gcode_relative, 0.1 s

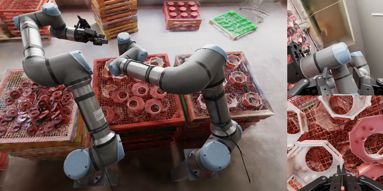R 600 102 89, 0 3 -100, -29 -96 -3, 5. L 627 202 372, -29 -96 1, -36 12 93, 55. Camera -123 26 954, 53 -3 -85, -6 -100 0

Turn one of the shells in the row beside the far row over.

T1 G91 G1 X0.3 Y0.1 Z-7.1 A0.0 B0.0 C0.0 S0.0
T2 G91 G1 X0.0 Y0.0 Z0.0 A0.0 B0.0 C0.0 S55.3
